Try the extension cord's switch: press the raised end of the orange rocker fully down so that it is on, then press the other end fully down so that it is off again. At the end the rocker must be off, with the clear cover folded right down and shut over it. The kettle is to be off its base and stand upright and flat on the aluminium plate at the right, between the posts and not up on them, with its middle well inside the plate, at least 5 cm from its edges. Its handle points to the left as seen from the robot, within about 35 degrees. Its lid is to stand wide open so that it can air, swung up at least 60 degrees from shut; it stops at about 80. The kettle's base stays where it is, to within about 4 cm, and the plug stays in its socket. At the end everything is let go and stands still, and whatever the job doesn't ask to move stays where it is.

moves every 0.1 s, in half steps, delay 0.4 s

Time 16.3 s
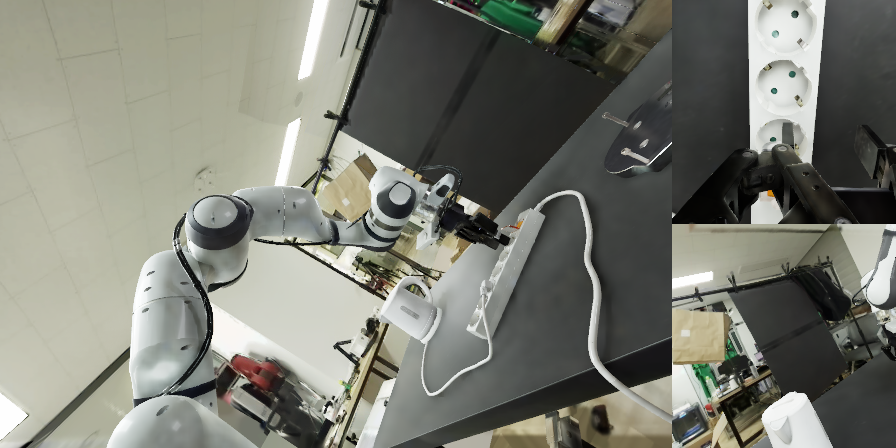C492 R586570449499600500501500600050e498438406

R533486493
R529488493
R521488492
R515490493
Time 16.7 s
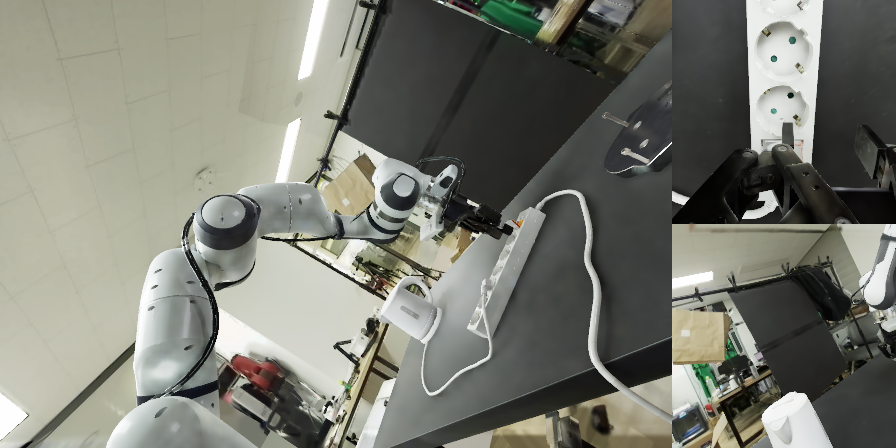C492 R593569449501600501502499600050e500441406

R509490493
R505492492
R499496492
R497502490
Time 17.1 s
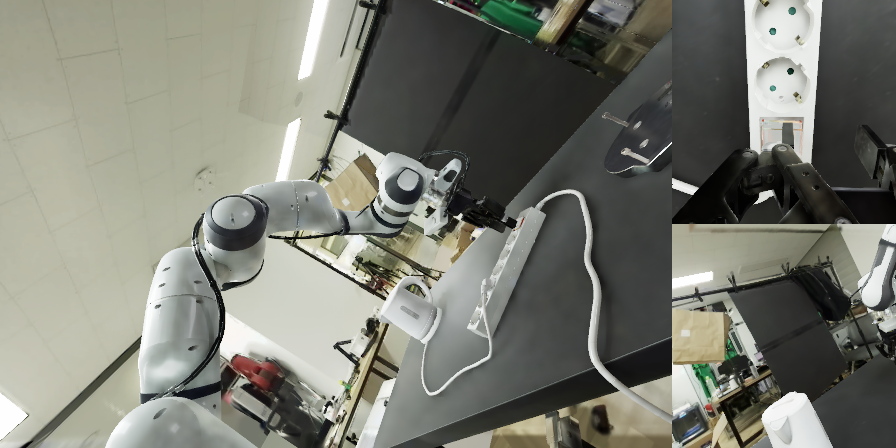C492 R598570449501600502503498600050e502445406

R495508489
R495510489
R495510489
R495510489
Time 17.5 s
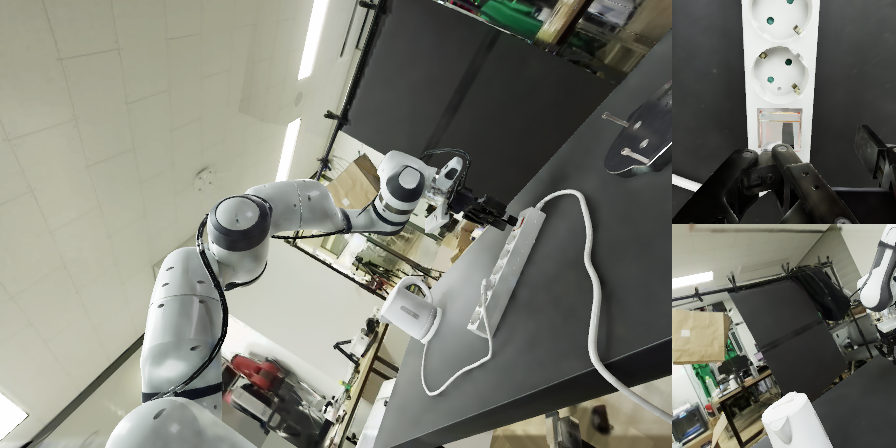C492 R599570449501600502503498600050e503446406

R495510489
R495510489
R495508489
R495510489
R495510489
R495510489
R495510489
R495510489
R495508489
R495510489
R495510489
R493462489
R493414489
R479380508498490504500
R463354524502482504500
R443364543504474504538
R425386551503470506538
R412412551503468506536
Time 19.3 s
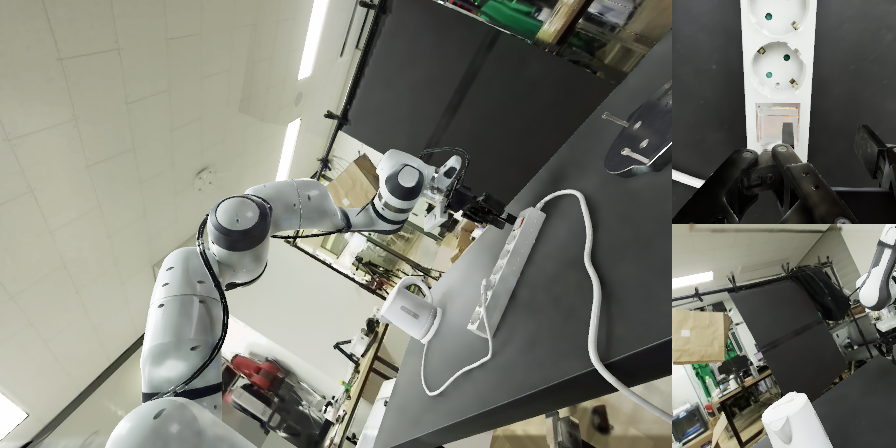C492 R600567450502600502502498600050e502445406

R423440530501476506527
R425446529501476506518
R425444531503474506510
R422436538503470506500
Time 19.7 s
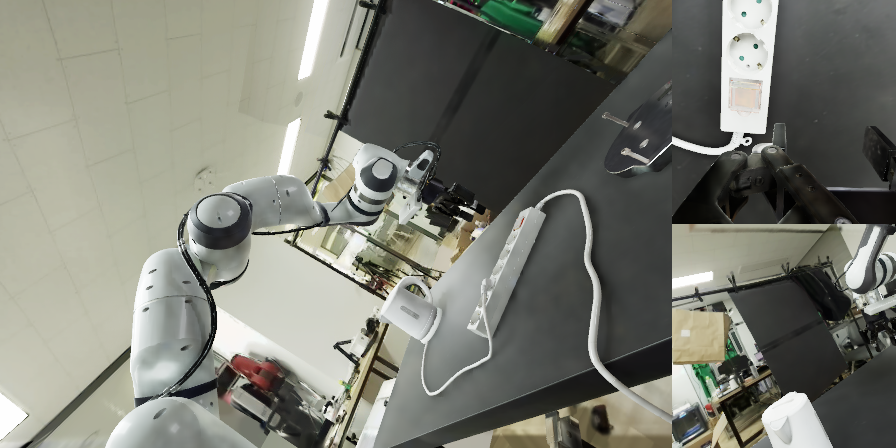C492 R598551459502600506491494599065e498438405

R431440527504476504500
R429436529504476504500
R424436533504474504500
R420432540504470504500
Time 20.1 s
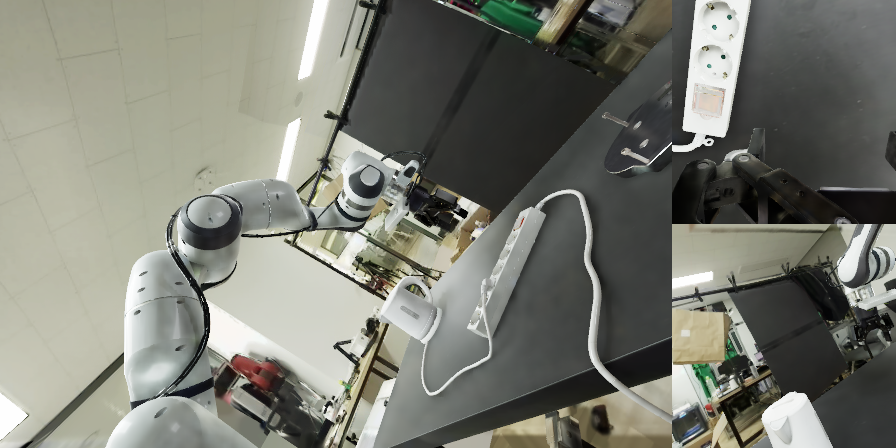C492 R591546468501600509478491597088e495433405

R429442527501476506500
R427444529501474506500
R427446531502472504500
R422444540504470504500
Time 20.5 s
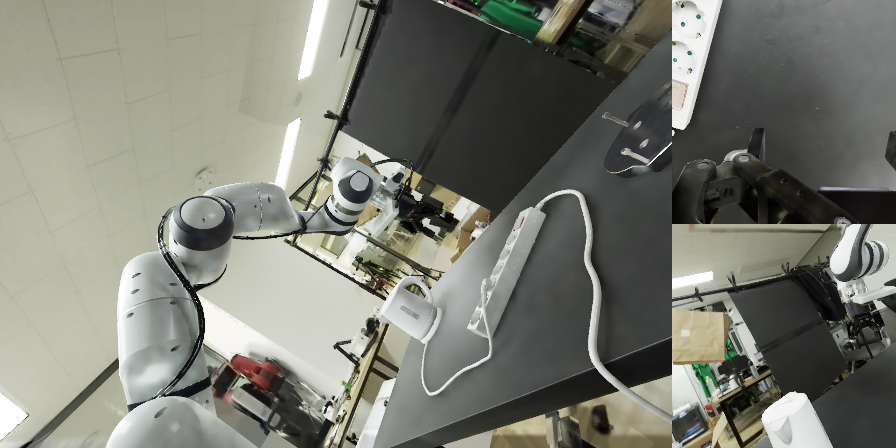C492 R585540477500599513466487593088e493430406

R431452525502476504500
R429454529502476504500
R426456533502472504500
R421454542504468504500
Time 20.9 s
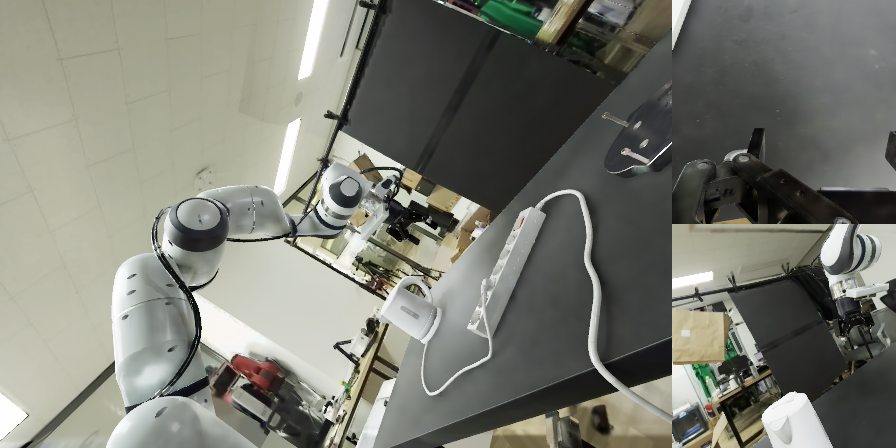C492 R578534485497599517455484588088e490428406

R435460526502476504500
R435462530502476502500
R434464536502474502500
R427464547502470502500
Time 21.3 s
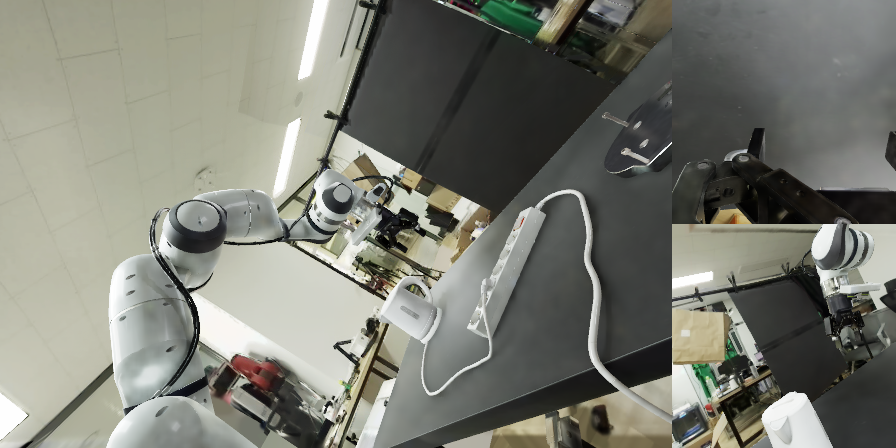C492 R571530494495598520444480581088e489426407

R438466532500476502500
R440470536500476502500
R439472542502474502500
R434474552504470502500
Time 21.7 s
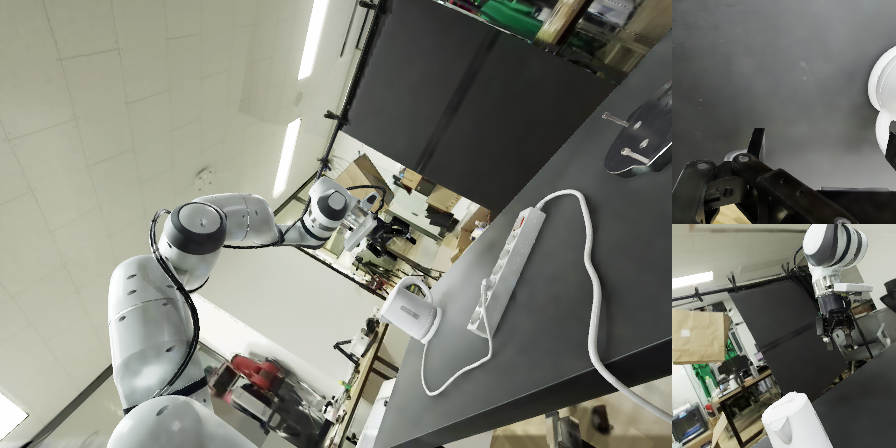C492 R564528503492597523435478572088e487426408

R446478541502476504500
R447484545502476504500
R447490551502474504500
R441494562504472502500
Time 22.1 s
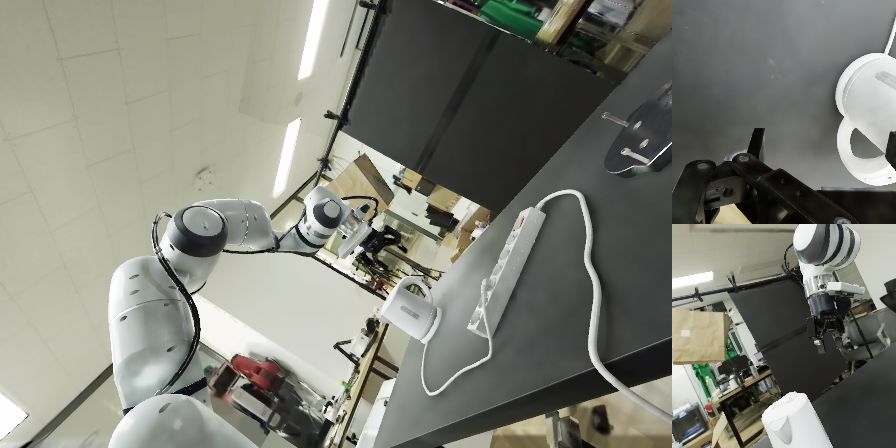C492 R556526511490596525427476564088e486426410

R451494549502476502500
R448494553502476502500
R448494555504474502500
R443494563504470500500
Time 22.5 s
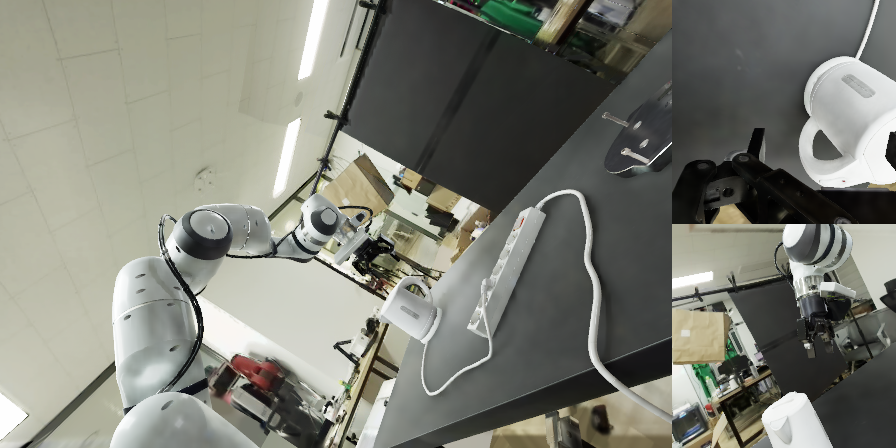C492 R549525520486595526420474554088e486427413

R455494548502474500500
R453496552500474500500
R452496554500472500500
R450496559502470500500
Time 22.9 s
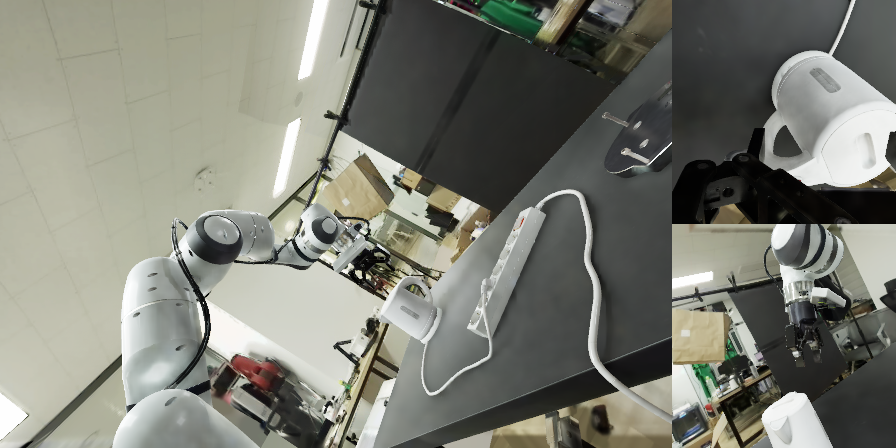C492 R541525530483594529415471544088e486430417

R457496550500474498500
R463496545500476498500
R468496537498478498500
R471494531498480498500
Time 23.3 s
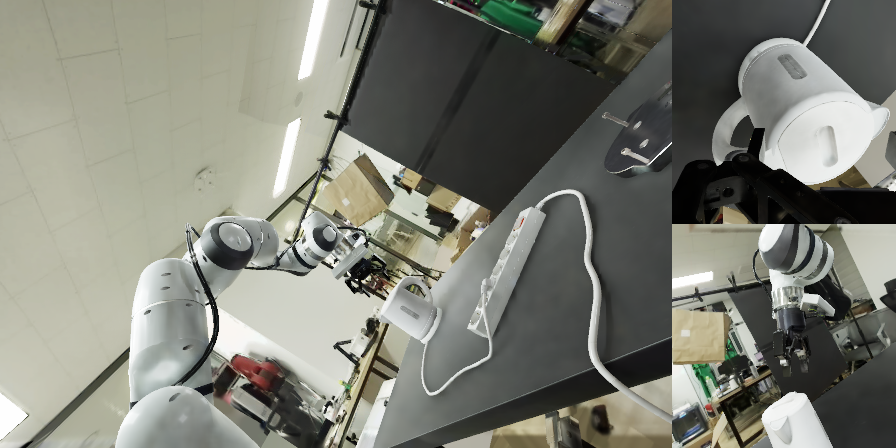C492 R534526540479593530411469532088e486435421

R475492526498482498500
R478492520498484498500
R480492514496486498500
R483492510496488498500
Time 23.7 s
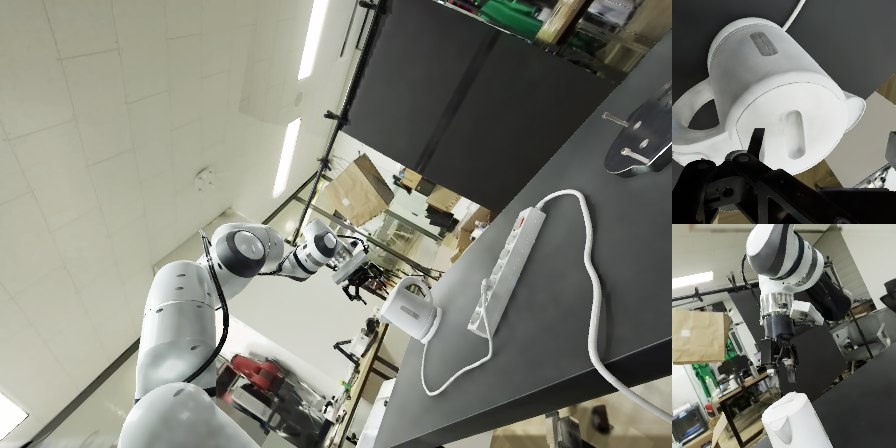C492 R528527548475592531408468523088e486440425

R483490508496488498500
R483490508496488496500
R483490506496488496500
R484490502494488497500
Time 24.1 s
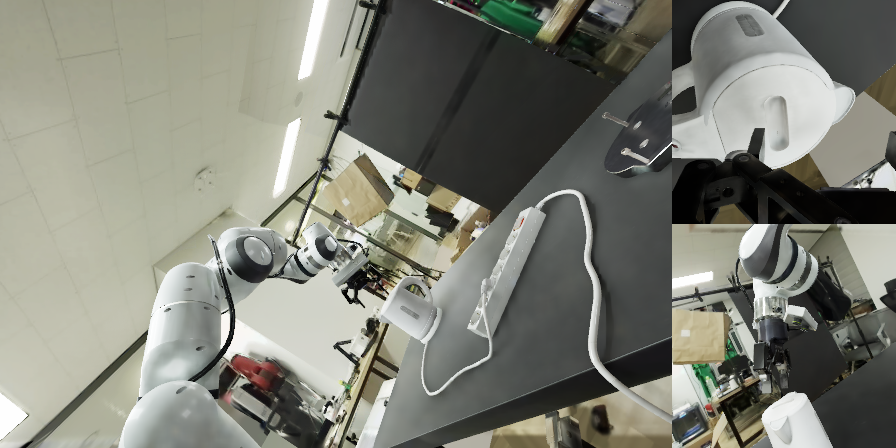C492 R525527552474591531407467517088e486443428

R486490499494490497500
R490490495494492497500
R493490491494494497500
R493490489494494497500
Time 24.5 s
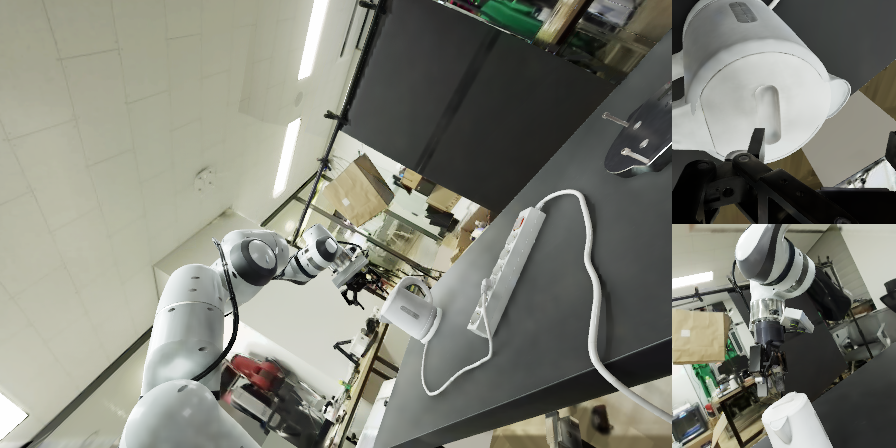C492 R524528555473591531407467514088e485445429

R491490489494494495500
R493490491494494495500
R493492493496496498500
R495492493
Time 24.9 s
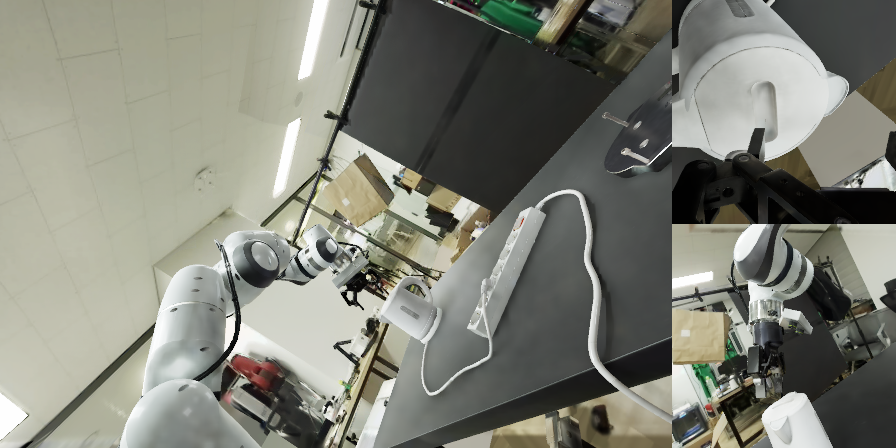C492 R523528555472591531407467513088e485446430

R499494494
R503496494
R503498494
R503500494
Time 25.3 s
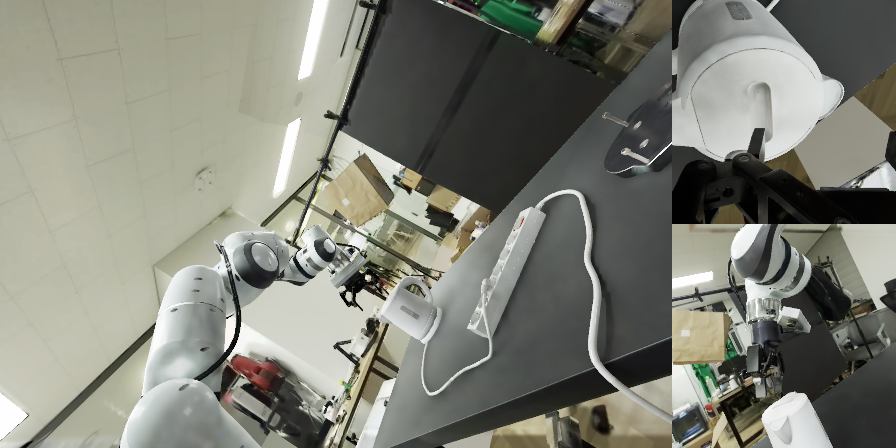C492 R522527555473592529406468511088e485446431

R503502494
R503502494
R500502496
R498502496
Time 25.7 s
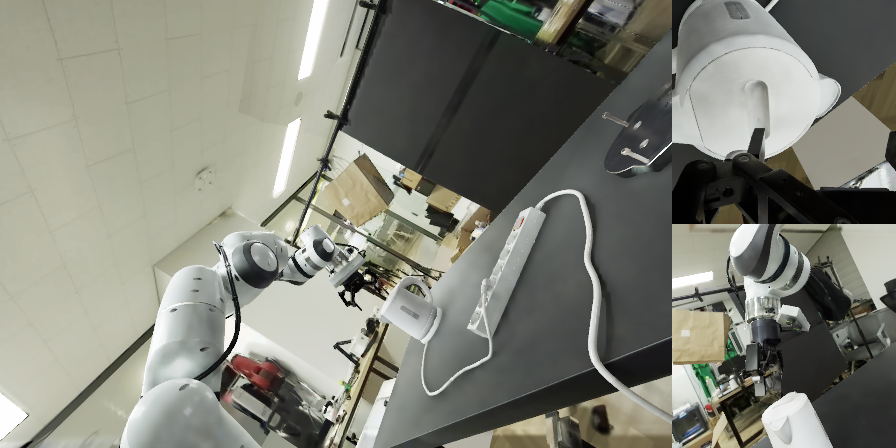C492 R522526555473592529406468511088e485446431

hold
R496500498
hold
hold
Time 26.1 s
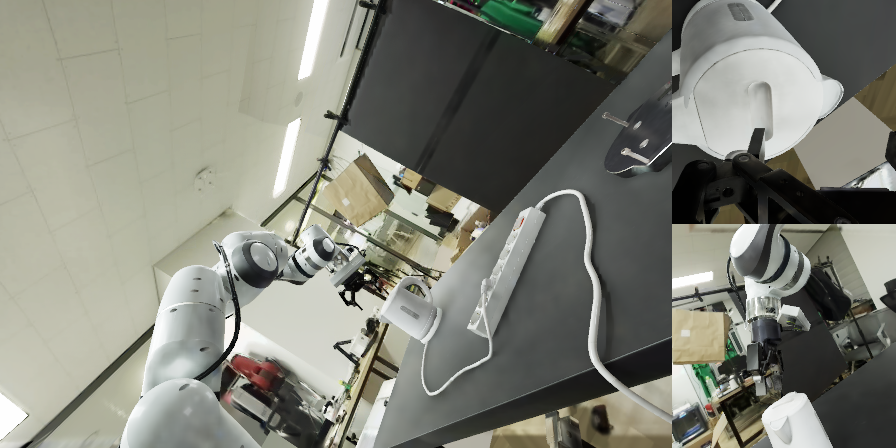C492 R523526554473592528406469512088e485446431

hold
hold
hold
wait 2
R495512512
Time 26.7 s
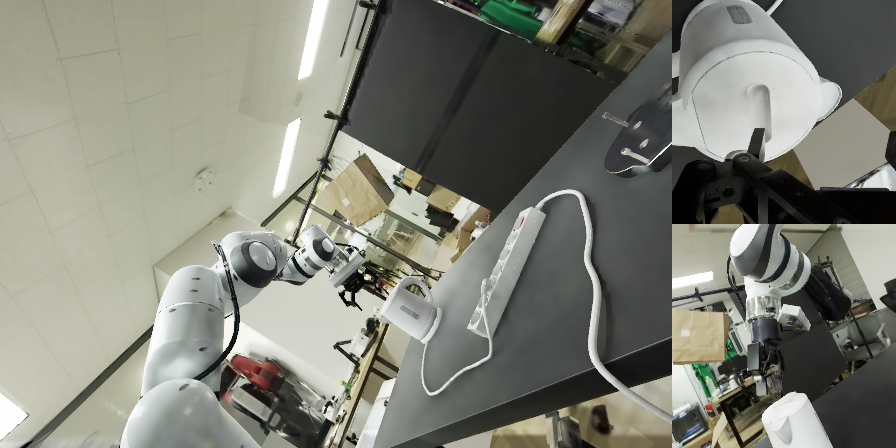C492 R522526554473592528406469511088e484445430

R490524519
R490534519
R494542521
R498546520
R502548522
R504544520
R504540520
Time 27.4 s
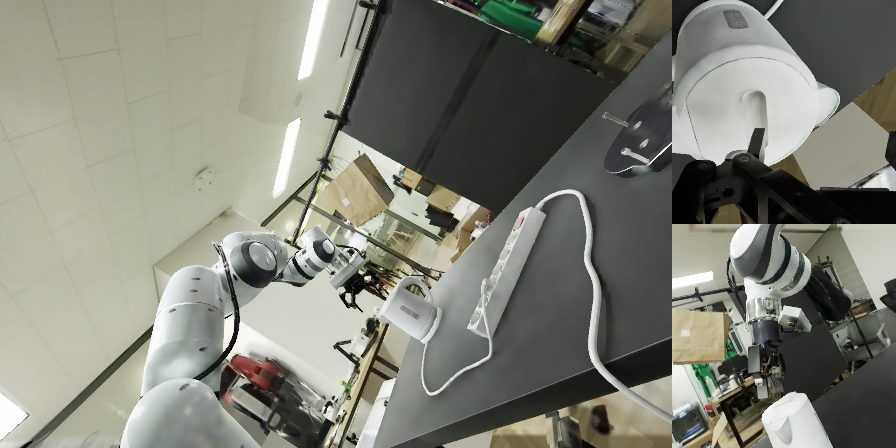C492 R521528554472592527406468511088e484446431

R502532522506502503500
R502524522509502509500
R502510522516504522500
R502500524521506532500
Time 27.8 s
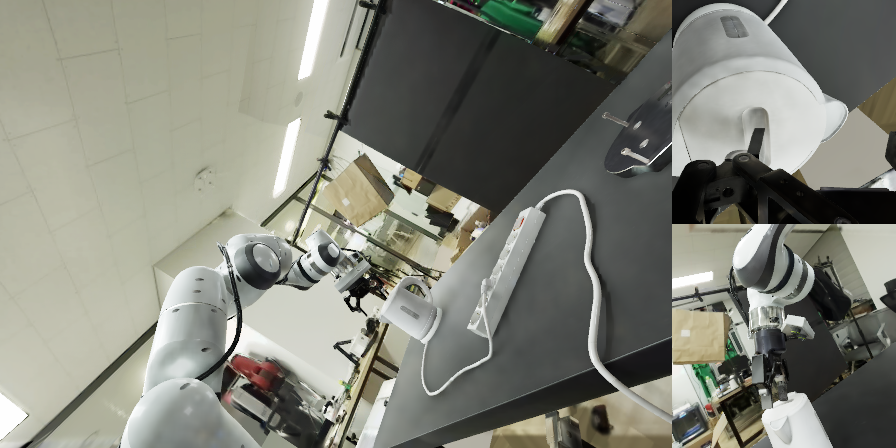C492 R520533554472592526406468512088e485448431

R506492523526508543500
R506490521529508551500
R510484521529510555500
R512480521528512557500
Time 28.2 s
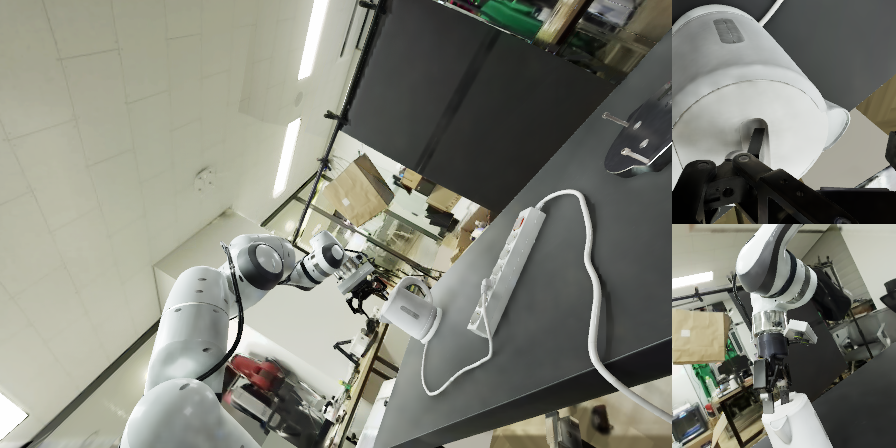C492 R519535554468590528408463512088e486449431

R516478520526512559500
R518474518524514559500
R524472519522514557500
R526470517521514552500
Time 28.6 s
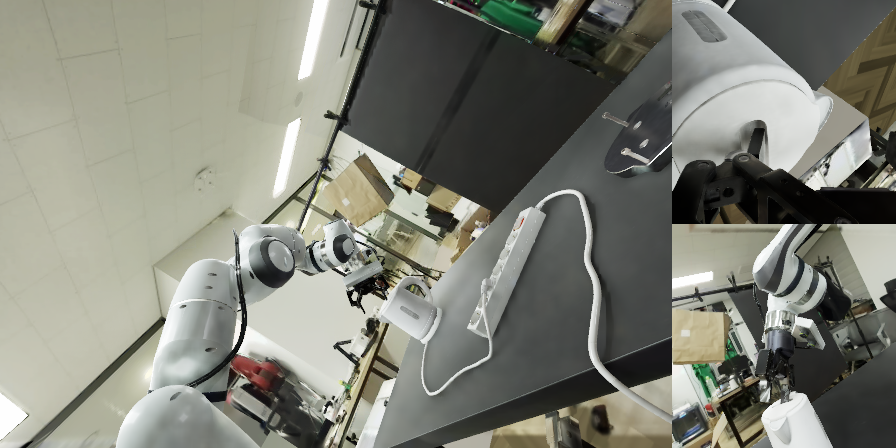C492 R520531554451578540419443511088e492453427

R525470515512506523500
R523468512501500494500
R517472514491494471500
R513476511484490456500
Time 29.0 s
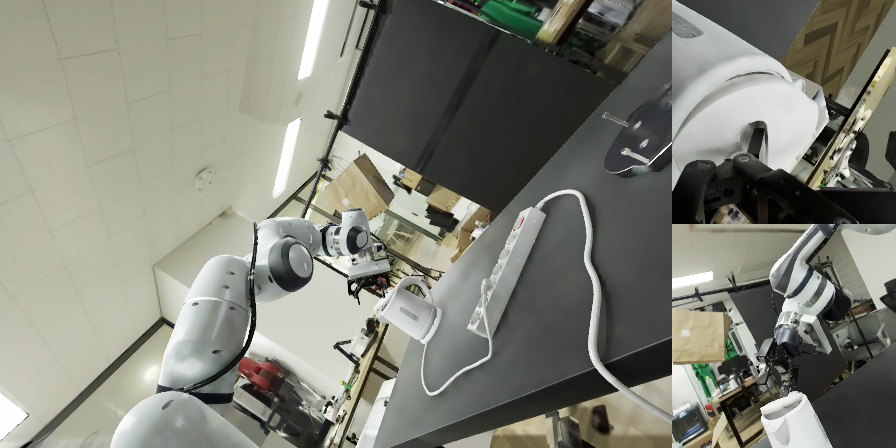C492 R522525554436559550436424509088e496460425

R509488507479490450500
R510502501477492447500
R514514499475494447500
R516526498475496445500
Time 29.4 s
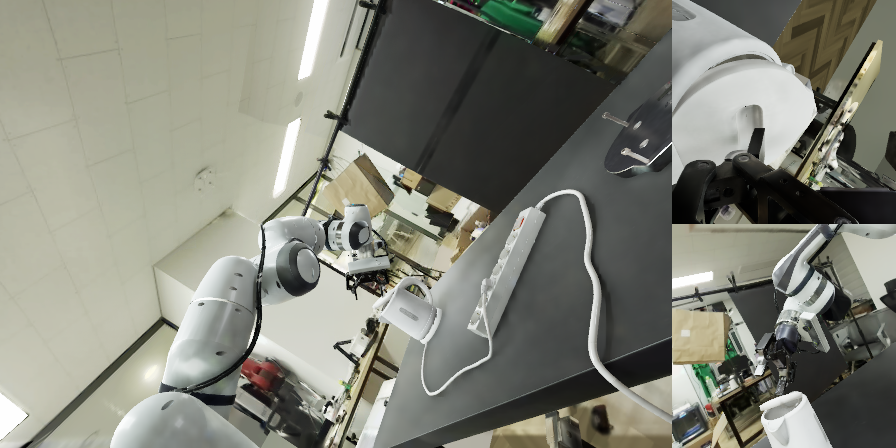C492 R523521555436559550435424506088e496462425

R517530496475498445500
R514532497475498445500
R513530495475498445500
R513526495475500445500
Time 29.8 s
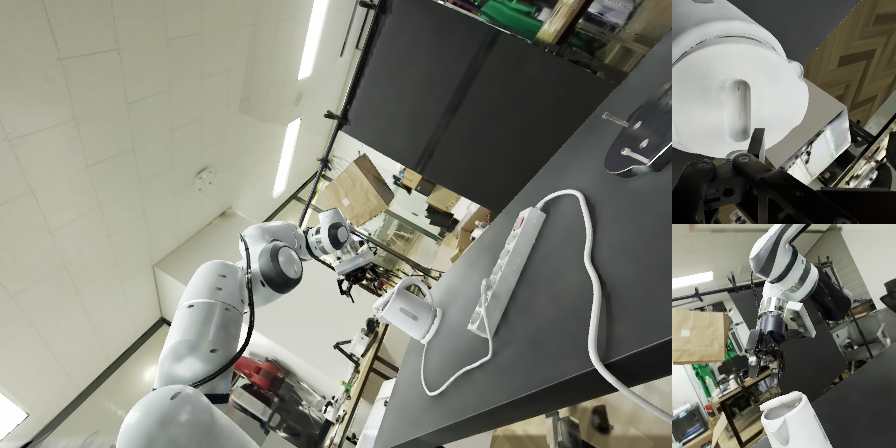C492 R522520556450578539418444507088e491455429

R512524497477500445500
R510522497477502445500
R512522499481502446500
R512522501486504444500
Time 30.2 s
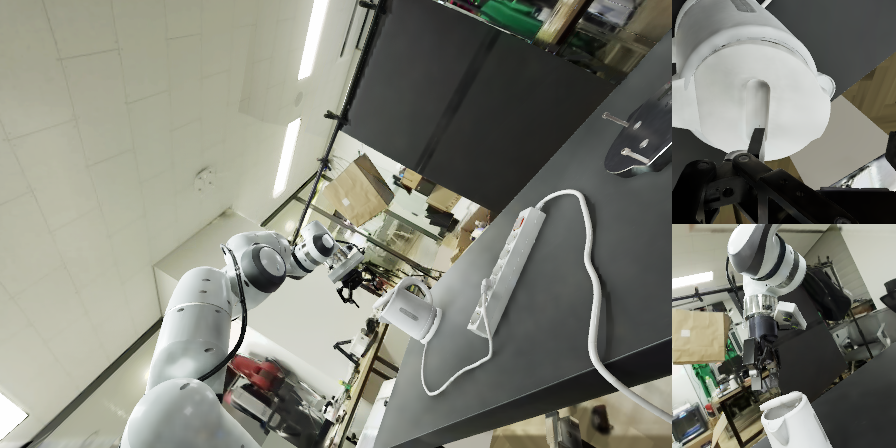C492 R523524556472592527406469509088e484449433

R508522503489504445500
R500524502493502445500
R502522502495502445500
R504520500495500447500
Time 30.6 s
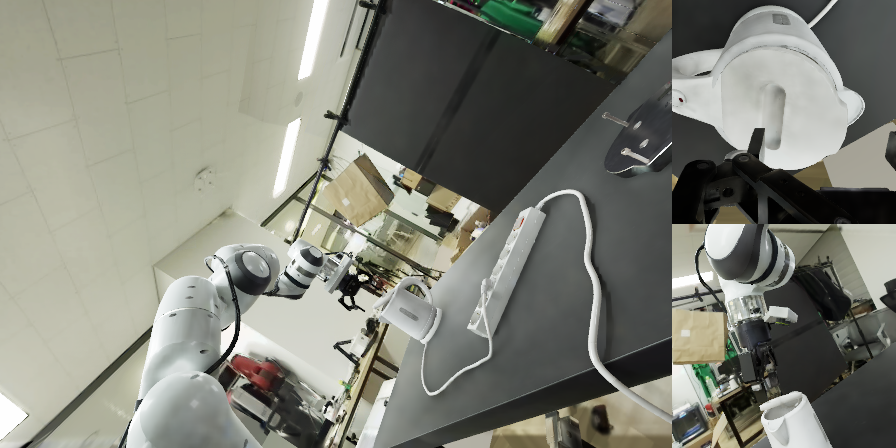C492 R524527555498599515401496511088e477445436

R502512500498500462500
R504506504501500470500
R507502507503500474500
R509500509503498474500
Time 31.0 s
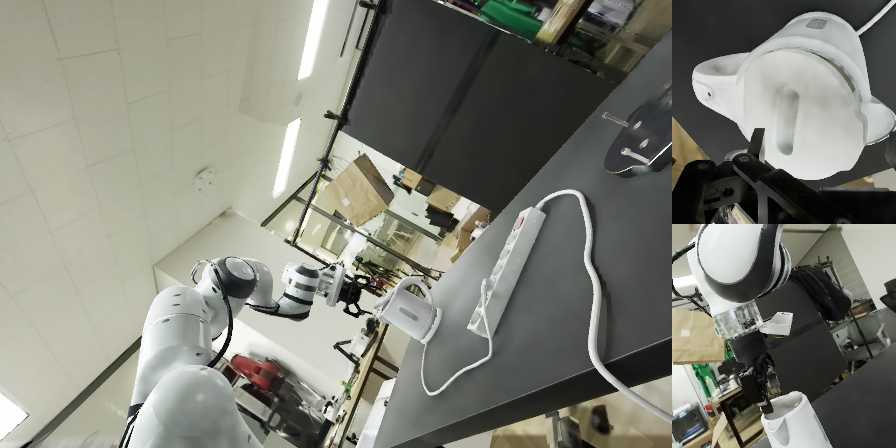C492 R527531555526596509404525511088e470441438

R507502511500498476500
R499502514502498478500
R492502517504498484500
R486502521503496490500
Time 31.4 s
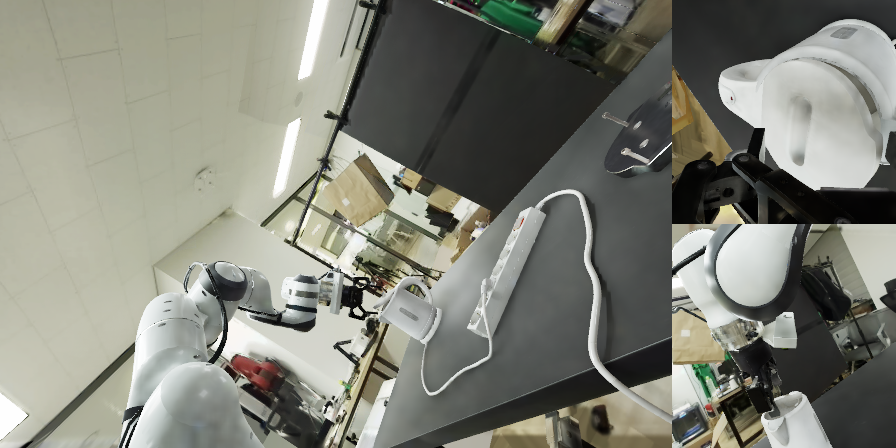C492 R530532553541591507409540511088e465439440

R482502520505496494500
R482502520504496496500
R482502520504496496500
R482502522504496496500
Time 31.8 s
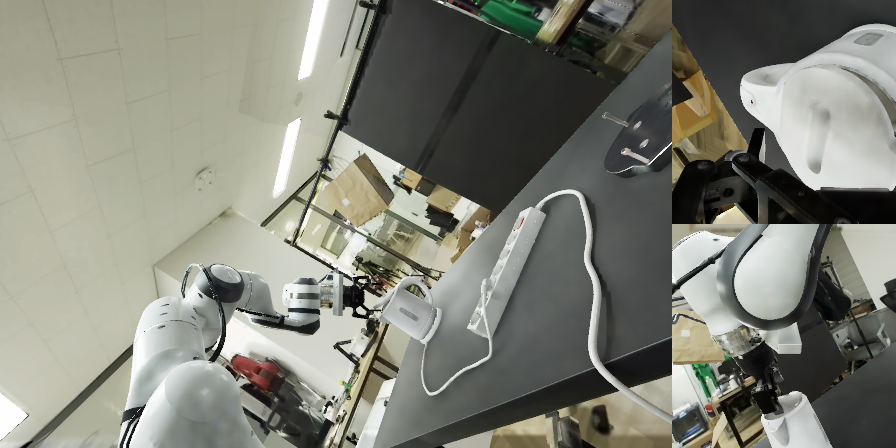C492 R532532552549587505413548511088e463439440

R482504518
R487504513
R495504508
R502502504
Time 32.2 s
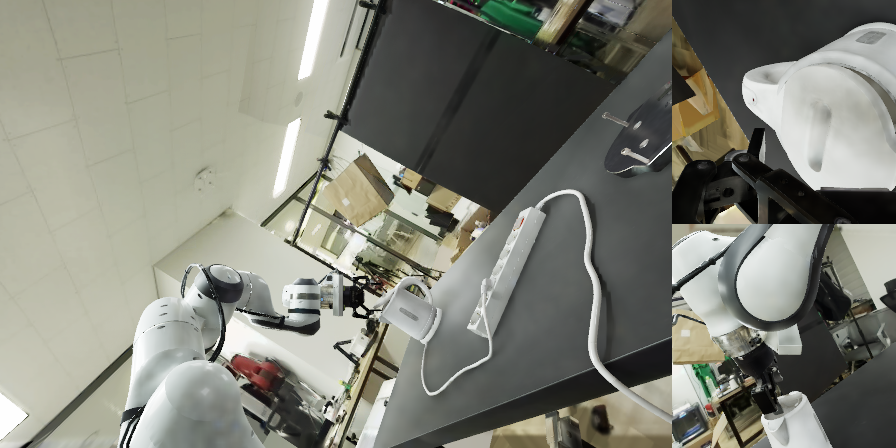C492 R532532552550586506414549510088e463439440

R504502500
R504502500
R504502502
hold
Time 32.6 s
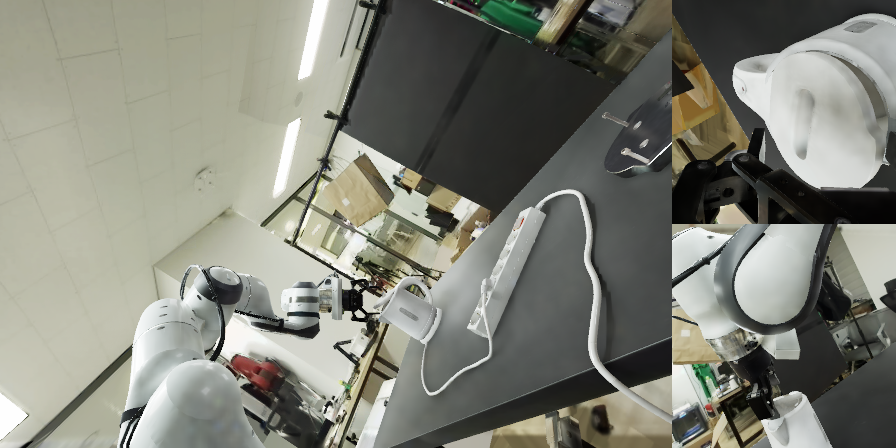C492 R530532554551586508414550510088e462439441

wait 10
R512484499499500492500
R522470496498500482500
R531456493498500482500
R533446491497502488500
R533442489498502500500
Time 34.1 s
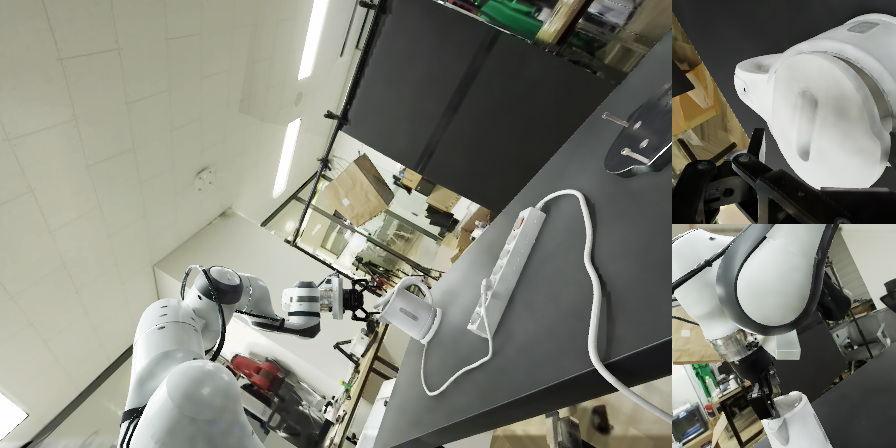C492 R530532554551586508414550510088e462439441

R536438485499502508500
R538442480496502518500
R539448476496502524500
R538458478497500528500
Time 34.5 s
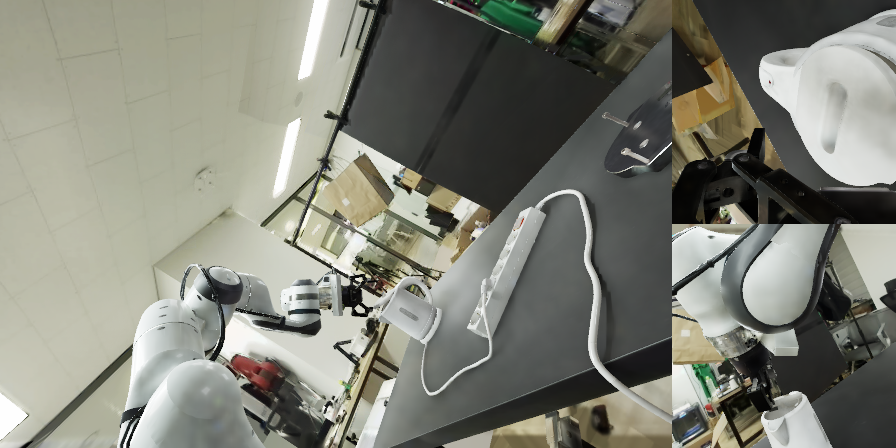C492 R535528555556582509418556510088e462439441

R532470481497500528500
R526480484497498526500
R511492491496498520500
R504500496496498518500
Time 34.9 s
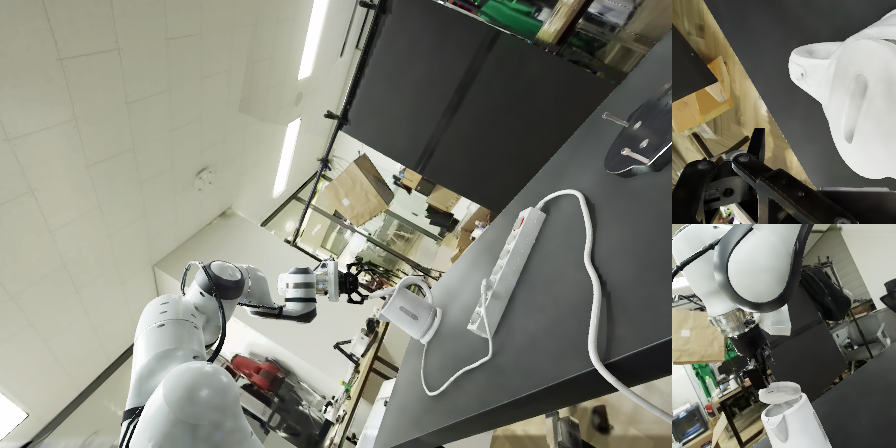C492 R542520554551585510414550512088e466439439

R500506498496498518500
R500506498496498518500
R504504496496498518500
R506502497496498518500
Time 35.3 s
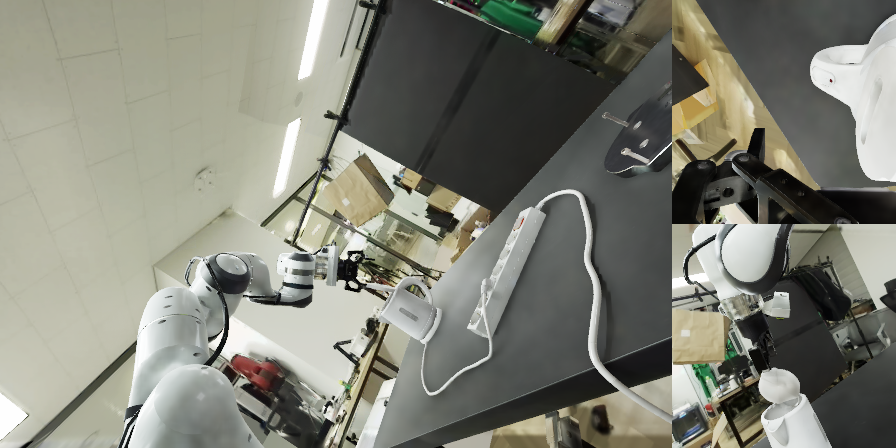C492 R549516552543590511410542512088e471439437

R508500497496498518500
R502500498496498516500
R496500500497498514500
R490502501497498510500
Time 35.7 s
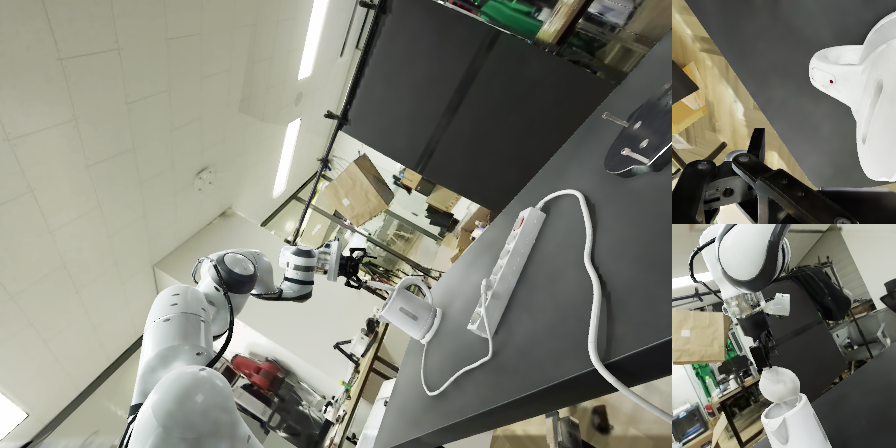C492 R551516552538592511408536513088e473442437

R486502501497496508500
R484502500497496508500
R484502498495496508500
R488500497495498506500
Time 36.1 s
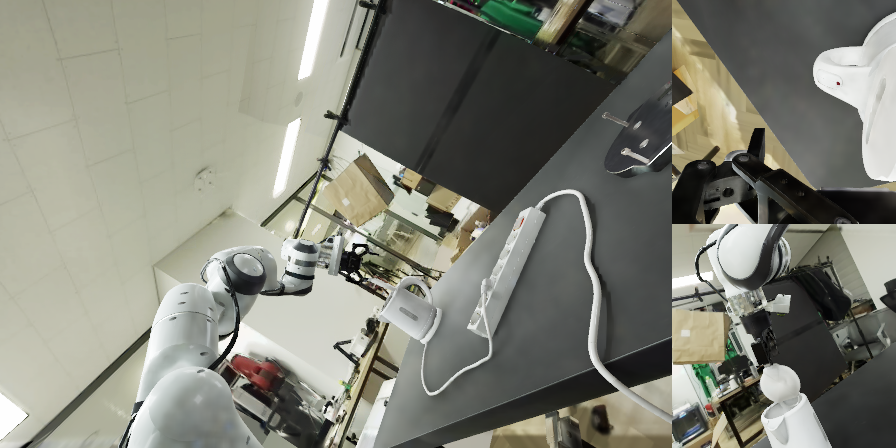C492 R553516552533594511406532513088e475446438

R492500497
R494500499
R496502502
hold
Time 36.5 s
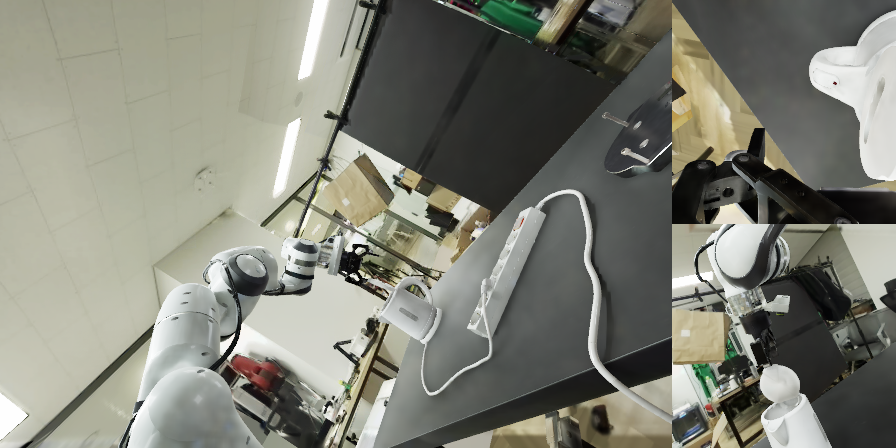C492 R552516552531594511405530512088e476447438

hold
hold
hold
hold
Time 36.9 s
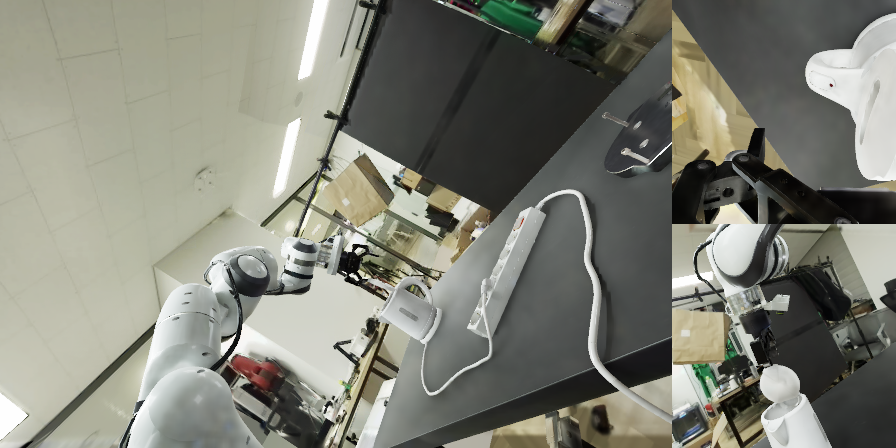C492 R551516552530595510405529511088e476448438

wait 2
R487472507506514503500
R472444515510528505500
R453444525515540508491
R440454532517546508491
R434476534517550508483
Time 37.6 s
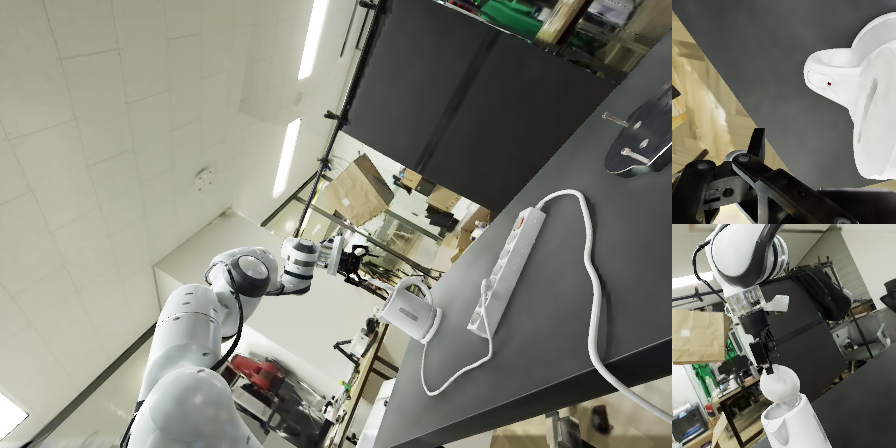C492 R551516552530595510405528511088e475448439

R435490532517550510490
R435496530517552510482
R437496528517552510490
R439496530517552510482
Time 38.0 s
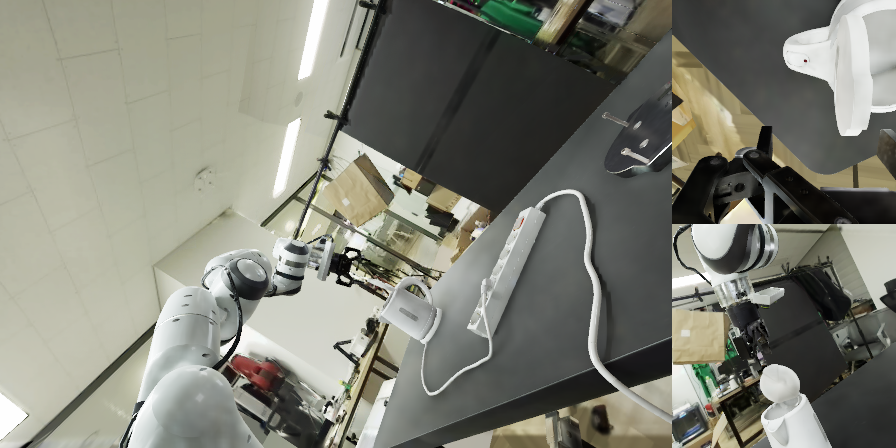C492 R544509557528595513407523530078e473448440

R439496530519550512490
R445508529517548512484
R453520525517548512492
R474548516513542509494
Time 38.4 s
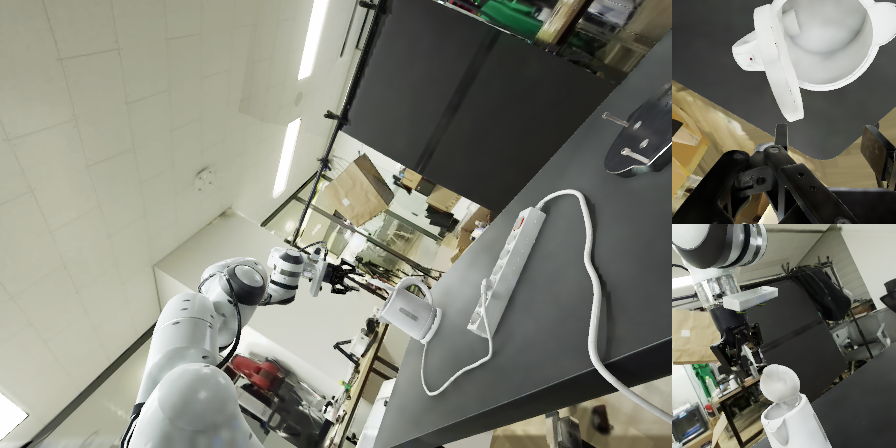C492 R533509563525596514417514553058e469448442

R493576507509534509500
R506594503505528507500
R514602499505526507500
R514604501506526505500
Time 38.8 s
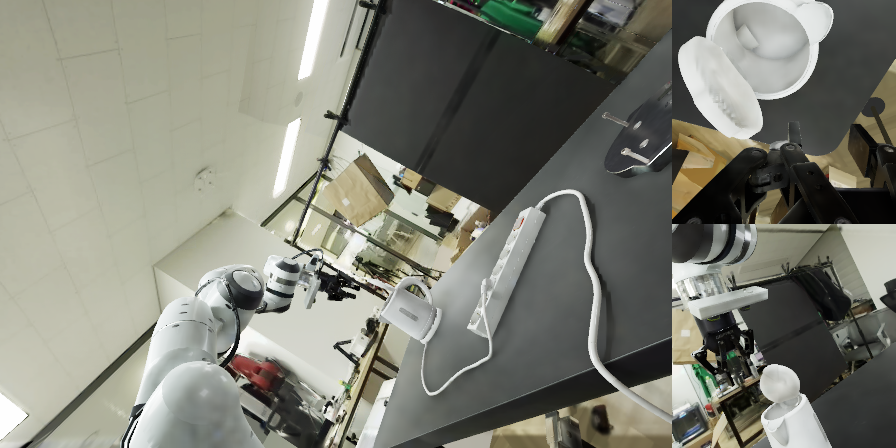C492 R524510567522596516430505572041e466448444

R512594503508524505500
R508562505508516503500
R508552505506510501500
R508542503506508501500
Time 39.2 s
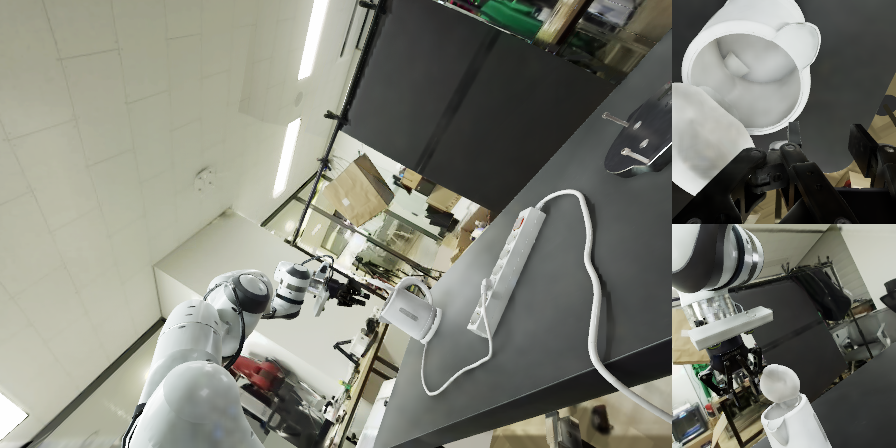C492 R523523567520597513441501581042e466453446

R508542503504506500500
R508532503504504500500
R508530503506504499500
R508526505506504499500
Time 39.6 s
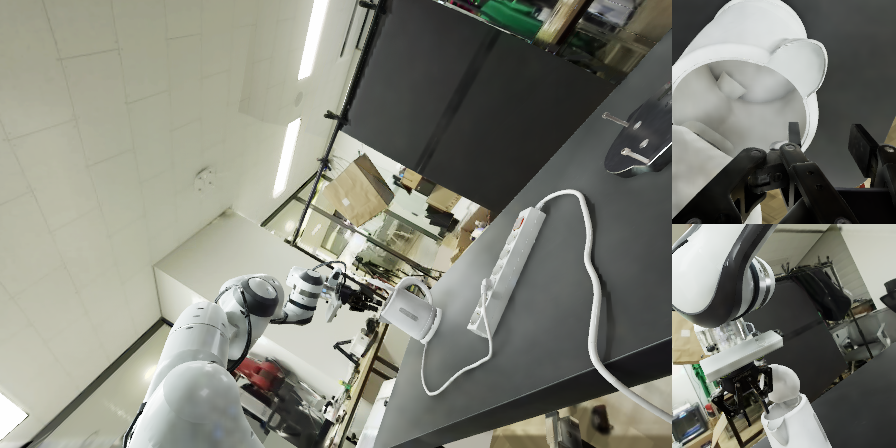C492 R524535567519597513446500584042e467457447

R508524505506504499500
R508524503
R508524501
R508524501
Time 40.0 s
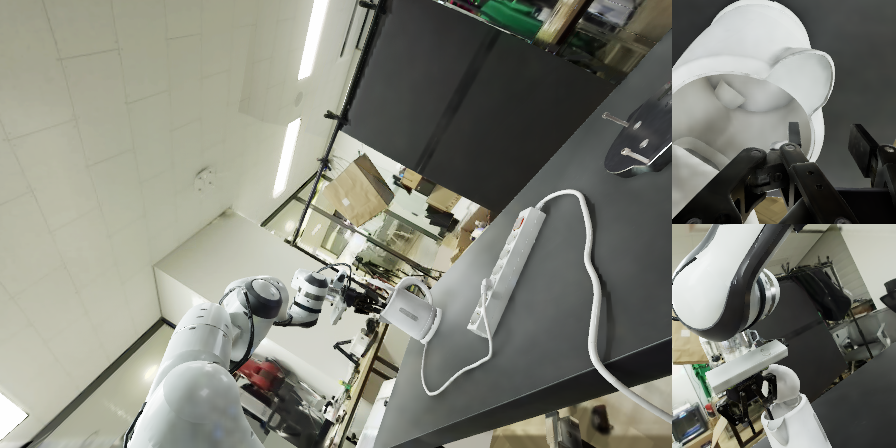C492 R524539567519597512447500585042e467460447

R508524501
R506520501
R506514501
R506508501
